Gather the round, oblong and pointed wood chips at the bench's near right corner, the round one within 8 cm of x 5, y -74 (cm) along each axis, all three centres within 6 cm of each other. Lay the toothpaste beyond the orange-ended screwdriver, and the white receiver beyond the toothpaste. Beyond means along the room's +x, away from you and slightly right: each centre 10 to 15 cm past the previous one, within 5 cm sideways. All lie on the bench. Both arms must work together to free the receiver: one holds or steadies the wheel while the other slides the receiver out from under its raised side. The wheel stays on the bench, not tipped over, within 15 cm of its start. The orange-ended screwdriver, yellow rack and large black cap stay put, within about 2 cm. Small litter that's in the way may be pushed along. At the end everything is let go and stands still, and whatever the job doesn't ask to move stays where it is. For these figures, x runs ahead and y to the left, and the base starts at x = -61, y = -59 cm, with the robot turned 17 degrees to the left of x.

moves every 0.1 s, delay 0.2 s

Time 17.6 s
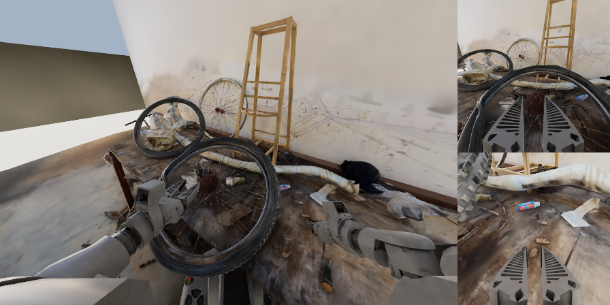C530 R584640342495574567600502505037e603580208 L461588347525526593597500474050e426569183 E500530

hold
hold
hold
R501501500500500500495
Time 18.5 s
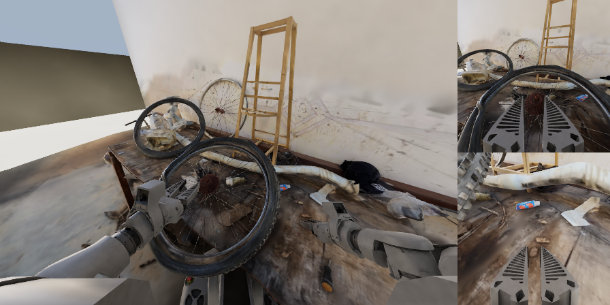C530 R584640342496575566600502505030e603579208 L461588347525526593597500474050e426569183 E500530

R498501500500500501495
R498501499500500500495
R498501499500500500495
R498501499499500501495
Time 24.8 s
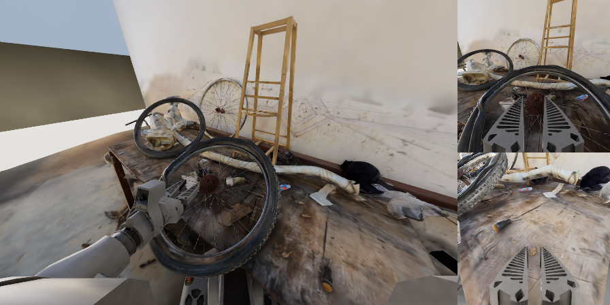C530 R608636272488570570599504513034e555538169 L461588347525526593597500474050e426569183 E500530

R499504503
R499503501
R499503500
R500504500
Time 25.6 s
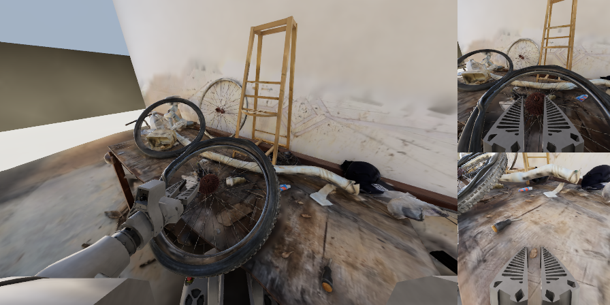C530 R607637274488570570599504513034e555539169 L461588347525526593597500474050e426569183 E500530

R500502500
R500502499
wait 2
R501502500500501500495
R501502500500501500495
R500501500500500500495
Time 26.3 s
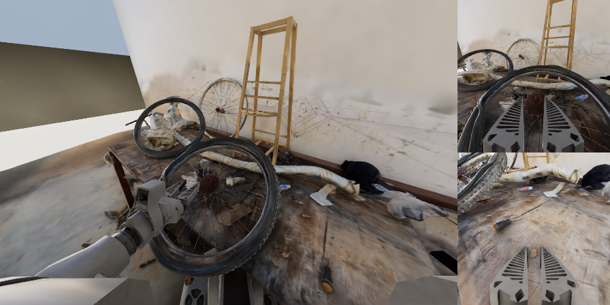C530 R607637274488570570599504513033e555539169 L461588347525526593597500474050e426569183 E500530

R500501500500500500495
R500500500500500500495
R500500500500500500495
R500500500500500500495
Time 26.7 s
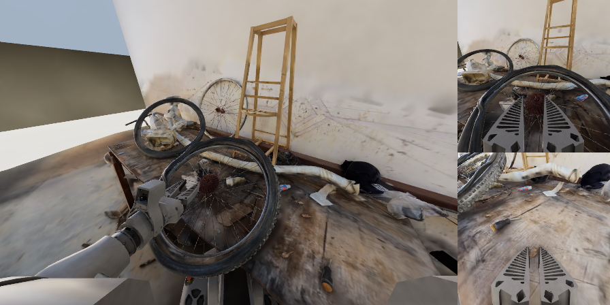C530 R608638273488570570599504512024e555539169 L461588347525526593597500474050e426569183 E500530

R500500500500500500495
R500500500500500500495
R500500500500500500495
R500500500500500500495
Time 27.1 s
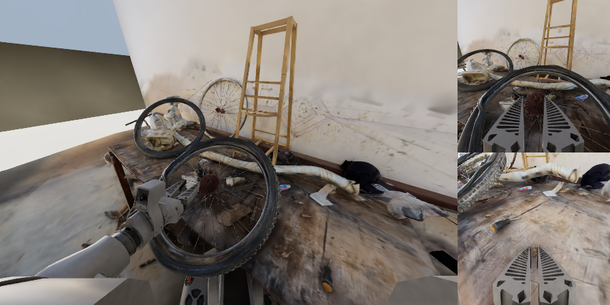C530 R608638273488570570599504512016e555539169 L461588347525526593597500474050e426569183 E500530

R500500500500500500495
R500500501500500500495
R500490497500500500495
R501481494500500500509
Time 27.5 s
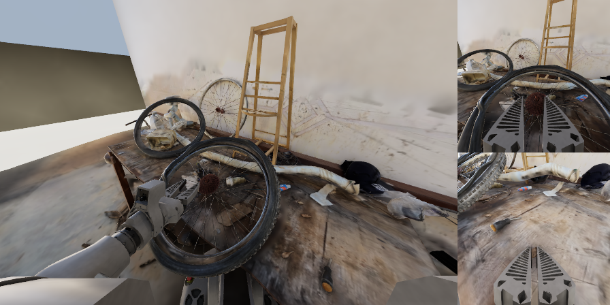C530 R608638273488570570599504512013e554539169 L461588347525526593597500474050e426569183 E500530

R503471480
R503467469
R503480477
R502495490
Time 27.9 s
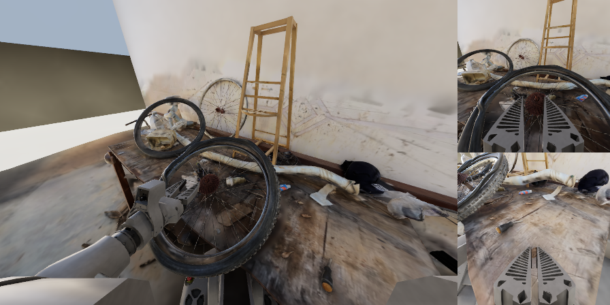C530 R608629269488570571599505512013e552534169 L461588347525526593597500474050e426569183 E500530

R501498499
hold
hold
hold
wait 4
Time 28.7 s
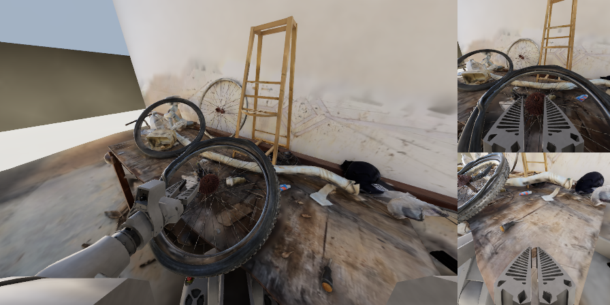C530 R609626265488570570599504512013e551530169 L461588347525526593597500474050e426569183 E500530

R506504489500498500500
R513507477500496499500
R511506485
R508509490500497499500
R508513488500496500500e509518501
R509513488500497500500e509518502
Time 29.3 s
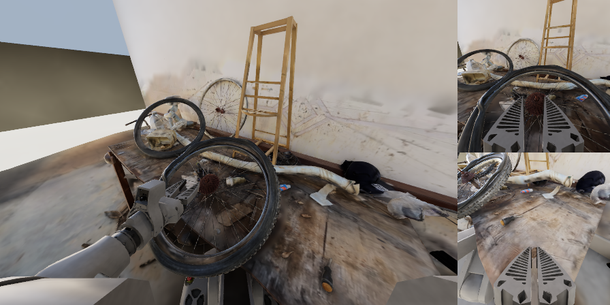C530 R613628258486571569599504516013e553532168 L461588347525526593597500474050e426569183 E500530

R507511492501498499500
R505507495
R503507498500499500500
R502508499500498500500
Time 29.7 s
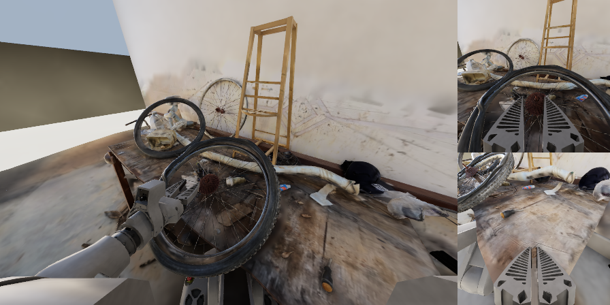C530 R615632253484571569598504520013e556537169 L461588347525526593597500474050e426569183 E500530

R502508500
R501507500
R500507500
R500507500e505500500
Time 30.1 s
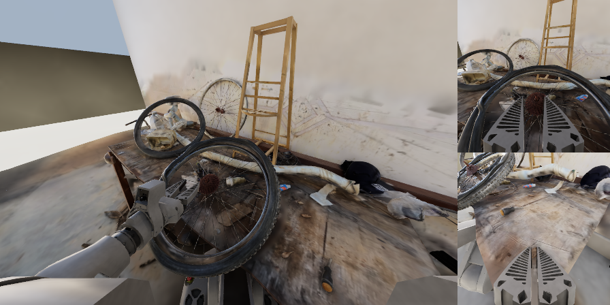C530 R616635253483571568598503521013e558539169 L461588347525526593597500474050e426569183 E500530

R500507500e506499500
R501505499500499500500
R500503499
R500502500
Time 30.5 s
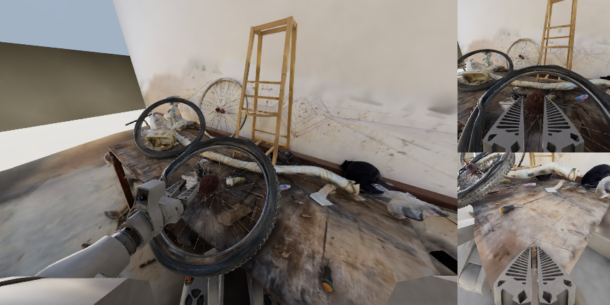C530 R617637252482571569597503522013e560539169 L461588347525526593597500474050e426569183 E500530

hold
hold
R499501501
hold
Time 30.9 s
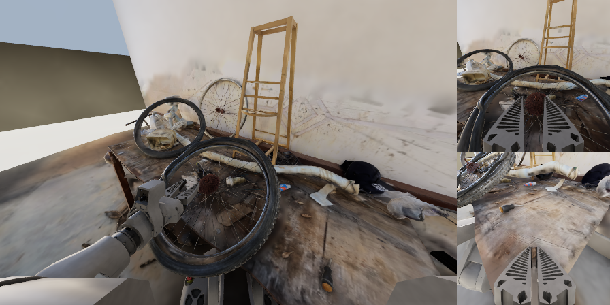C530 R617637252482571568597503522013e560539169 L461588347525526593597500474050e426569183 E500530

hold
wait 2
R500500500500500500520
R500500500500500500520
R500498500500500499511
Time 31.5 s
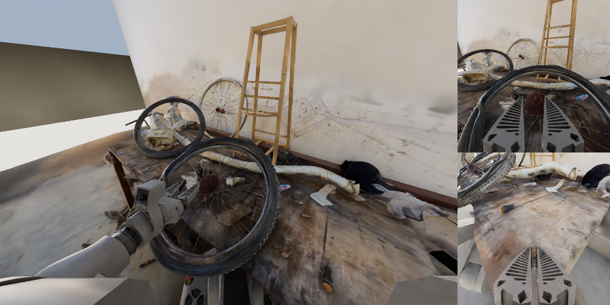C530 R617638252482570569597503522017e560540169 L461588347525526593597500474050e426569183 E500530

R500497500
R497486504500497500500
R495476505499494499500
R485473515498490499500
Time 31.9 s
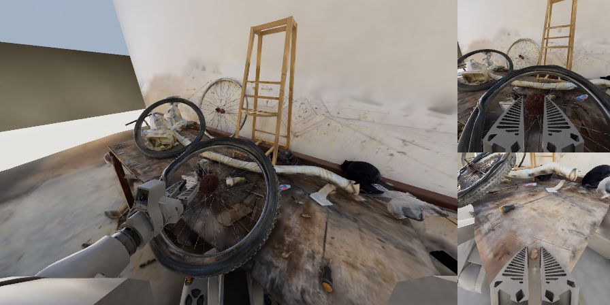C530 R616636253481570569597503523031e560539169 L461588347525526593597500474050e426569183 E500530

R475473524498486499500
R473480526498485499500
R475488524498485499500e514501500
R480493519499487498500e511509501
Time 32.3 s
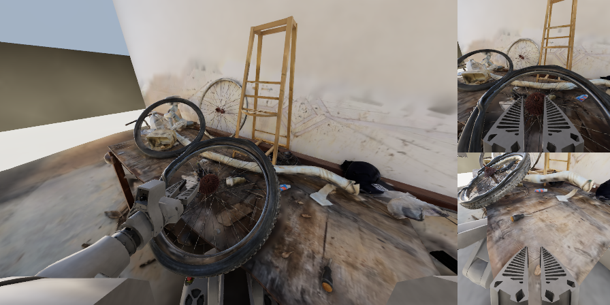C530 R609626260472571564592501538031e564533168 L461588347525526593597500474050e426569183 E500530

R479494524500487498500
R477495526499485499500
R482496520499488499500
R481498520499488499500e522511505
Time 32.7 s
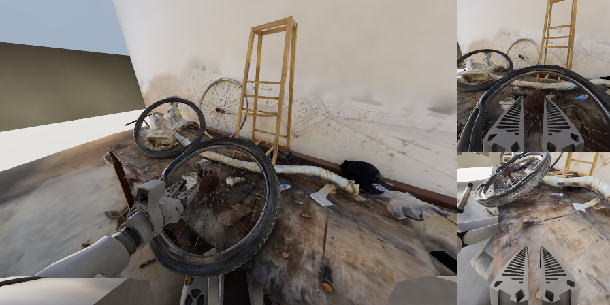C530 R600623269462573557583500556031e570534168 L461588347525526593597500474050e426569183 E500530

R478498524499485498500e530513508
R483498520500488499500
R482499519499488499500
R479500523498485498500
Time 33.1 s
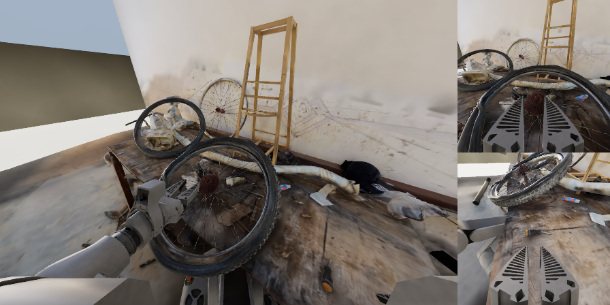C530 R592622277453574548571499570031e581537171 L461588347525526593597500474050e426569183 E500530

R483500518499488498500
R482501518500488498500
R478502523499485498500
R483501519499488499500
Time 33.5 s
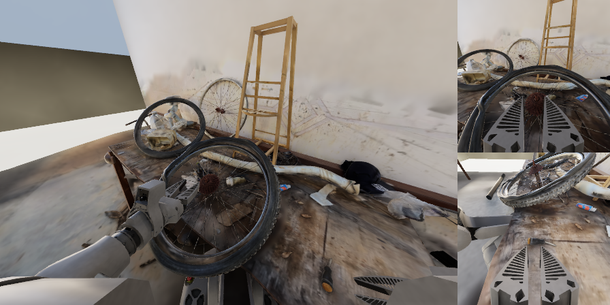C530 R584622284448576538558499581032e594539176 L461588347525526593597500474050e426569183 E500530

R483502519499488499500
R479504523499486498500e544502536
R481503521500488498500e538498533
R481505519499488499500
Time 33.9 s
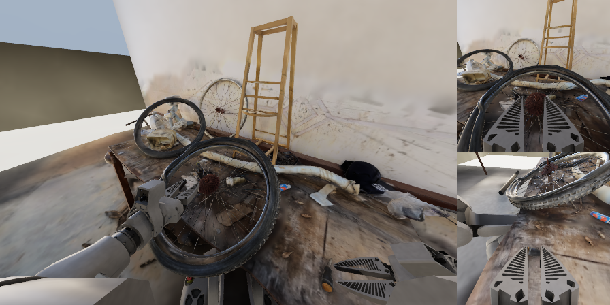C530 R576623292443577528542499591032e608543186 L461588347525526593597500474050e426569183 E500530

R479508522498488499500
R477507524499488499500
R486503516500493499500
R490505512500495499500e514496524
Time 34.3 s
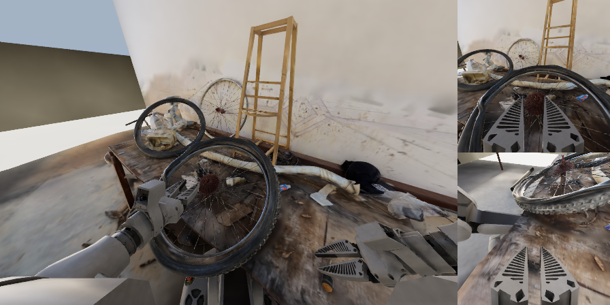C530 R568626300441579516526500597032e621544201 L461588347525526593597500474050e426569183 E500530

R491509511499496500500e514495524
R490510508499495500500
R491508507500496500500
R493505507500497499500
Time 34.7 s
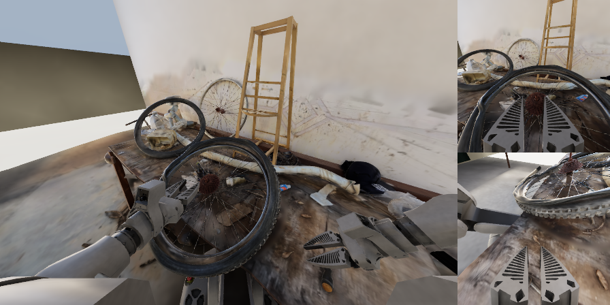C530 R564628305440579512518500598032e627545212 L461588347525526593597500474050e426569183 E500530

R494504507500497499500
R496504506
R497503505
R497503504500499500500
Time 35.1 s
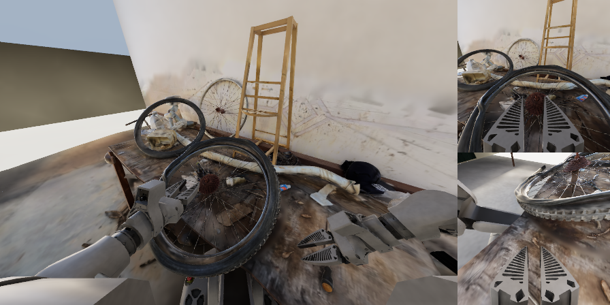C530 R561631307440580508513500599032e629545218 L461588347525526593597500474050e426569183 E500530

R497503504
R497502505500498500500
R497502504e504496509
R497500502
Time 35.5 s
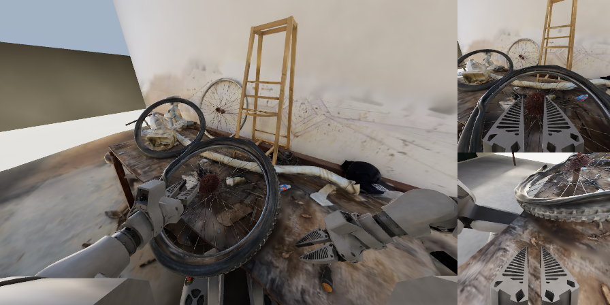C530 R560632308441580508512500599032e630545220 L461588347525526593597500474050e426569183 E500530

R498500499
hold
hold
R489504500
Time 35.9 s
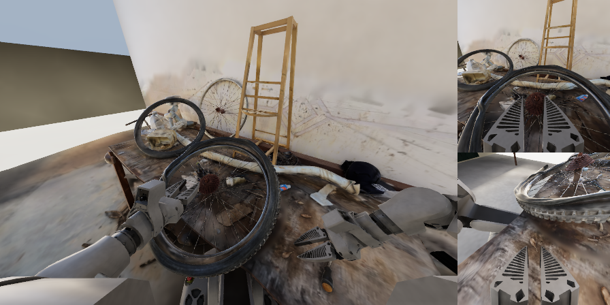C530 R560632309440580507511499599032e631544223 L461588347525526593597500474050e426569183 E500530

R482507500499499501500
R485507498
R489506501
R489506502499499500500
R489505501
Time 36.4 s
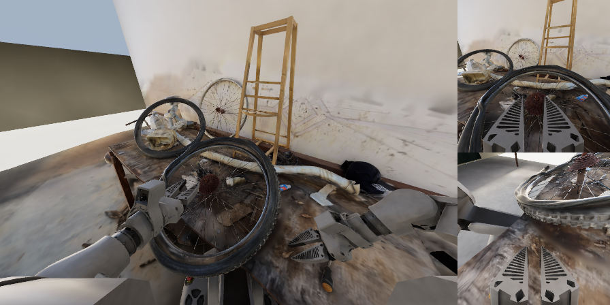C530 R554635309440579506510500599032e632544225 L461588347525526593597500474050e426569183 E500530

R494503502e499507504
R496504501e498508501
R497502505
R497503503
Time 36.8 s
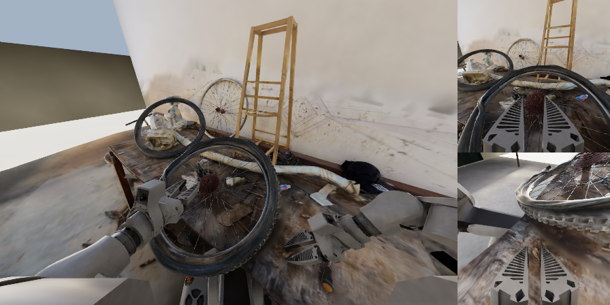C530 R550637308439579504509502600032e632545228 L461588347525526593597500474050e426569183 E500530

R498503501
R499503501
R499503501
R500503501e498508499
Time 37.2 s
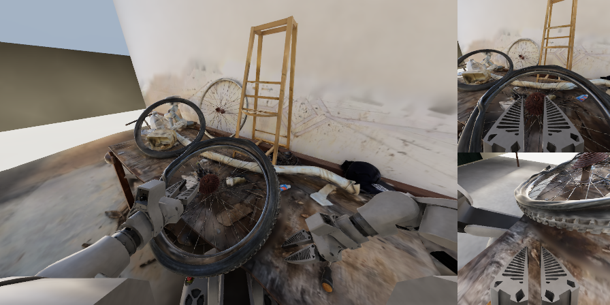C530 R549638309439579504509501600032e632546229 L461588347525526593597500474050e426569183 E500530

R501503501e497509498
R501500505
R500501503
R501502501
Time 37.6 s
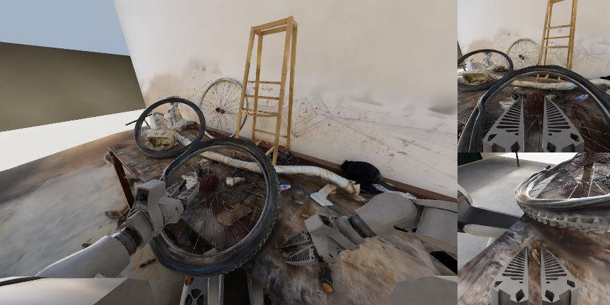C530 R549639309439579504509501600032e631548228 L461588347525526593597500474050e426569183 E500530

R501502501
R502501501
R502501501
R502501501
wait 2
R500501500500500500495
R500502500500500500495
R500501501500500500495
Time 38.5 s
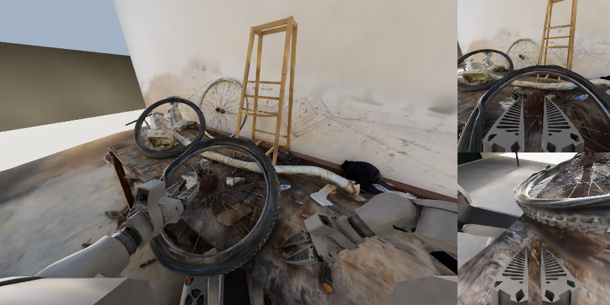C530 R549639309439579505509501600031e631548229 L461588347525526593597500474050e426569183 E500530

R500500501500500500495
R499500501500500500495
R499500501500500500495
R499500500500500500495
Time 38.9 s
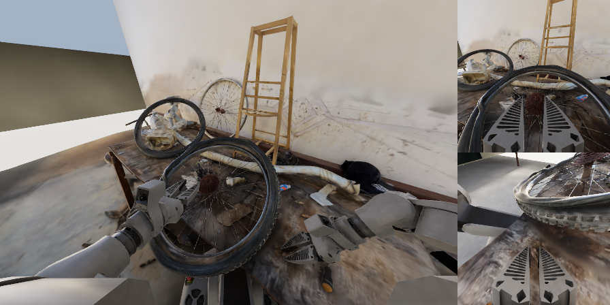C530 R549640309440580505509501600022e631548229 L461588347525526593597500474050e426569183 E500530

R499500500500500500495
R500500500500500500495
R499500500500500500495
R499500499500500500495
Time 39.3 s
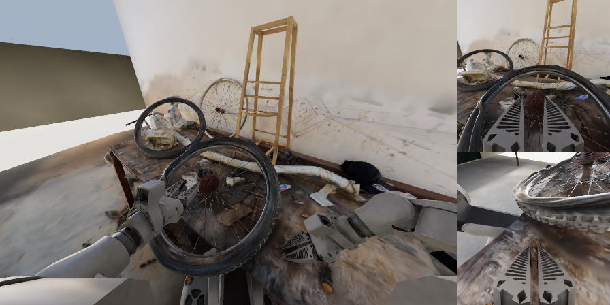C530 R549640309440580505509501600016e631548229 L461588347525526593597500474050e426569183 E500530

R502490499500500500509
R506480499
R517471497
R526465495
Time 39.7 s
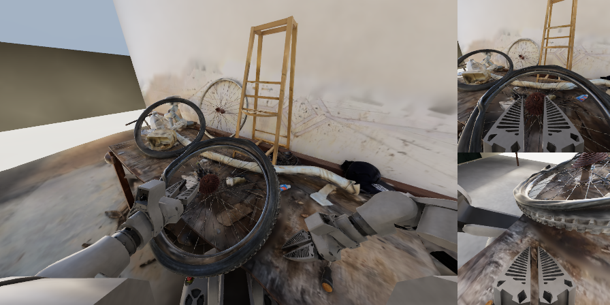C530 R550637310440580505509500600016e631548228 L461588347525526593597500474050e426569183 E500530

R517480496
R503495497
R499500498
R499500498
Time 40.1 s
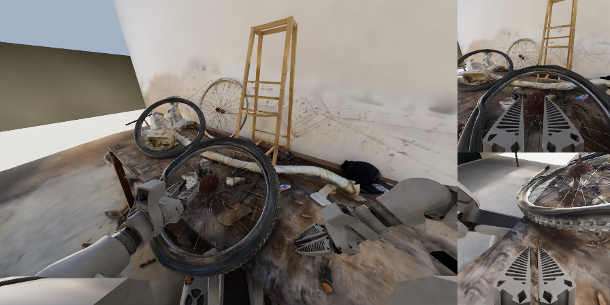C530 R557627309440580505510501600016e630548223 L461588347525526593597500474050e426569183 E500530

hold
hold
hold
hold
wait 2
